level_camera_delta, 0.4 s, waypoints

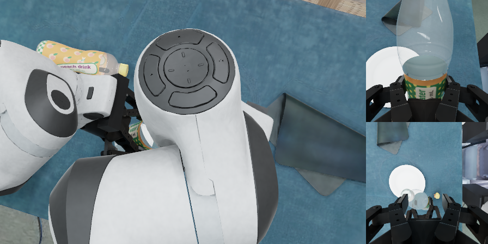R 9 621 112, 2 100 2, -37 2 -93, 56. L -72 827 165, 63 76 -18, -14 -12 -98, 53. Camera 992, 0 97 23, 100 0 0

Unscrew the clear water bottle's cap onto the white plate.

R388518564498504502501 L423495536497515441461
